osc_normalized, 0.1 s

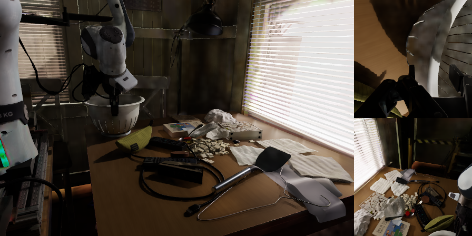R 326 308 141, 10 57 -81, 17 80 58, 52. Camera 139 -663 383, 42 87 -28, 90 -43 2

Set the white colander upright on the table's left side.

[-0.005, -0.017, 0.024, 0.000, 0.000, 0.000, -1.00]
